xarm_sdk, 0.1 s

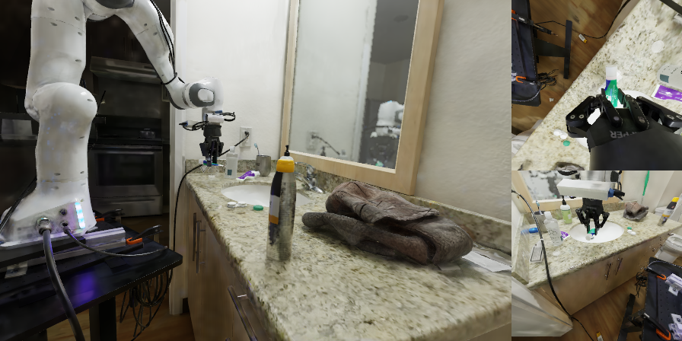R 514 -43 95, 1 0 -100, 99 15 1, 34. Camera -241 -822 242, 80 58 -15, 59 -80 5
arm.set_servo_cartesian([513.7, -43.3, 95.3, 179.2, -0.1, 98.5])
arm.set_gripper_position(330)

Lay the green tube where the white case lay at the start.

arm.set_servo_cartesian([534.0, -7.8, 94.4, 180.0, 0.2, 95.5])
arm.set_gripper_position(45)
